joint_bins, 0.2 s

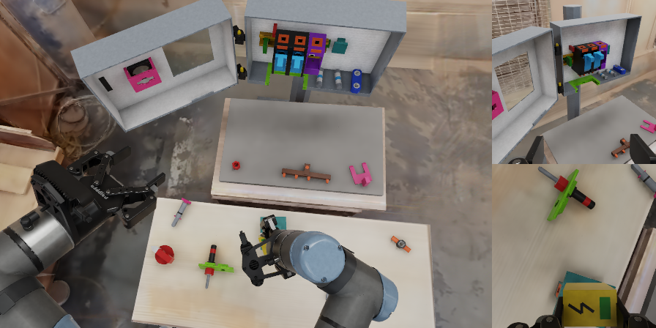R joints -27 -108 -131 -15 87 -51, 361 58 919, 18 23 -96, 89 37 26, 46. L joints -39 -55 -142 -63 25 79, 448 282 1214, 75 -52 -41, -57 -82 0, 80. Camera 247 80 1769, 35 5 -94, 5 -100 -3

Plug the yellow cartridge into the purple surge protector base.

129 126 121 165 92 123 17 128 128 128 128 128 128 234
